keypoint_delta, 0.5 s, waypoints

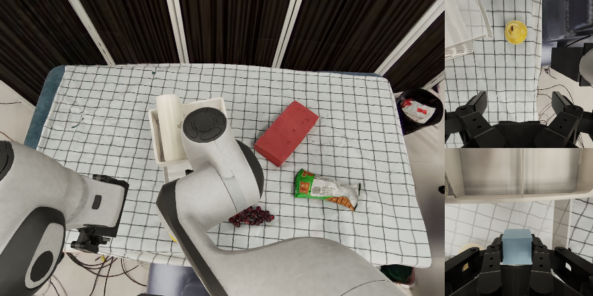R -30 679 175, 0 100 -1, 98 0 19, 31. L -250 571 60, 0 100 -5, -10 -4 -99, 85. Camera 861, -1 93 36, 100 1 0

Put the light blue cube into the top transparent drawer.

R498522504530501506470501495
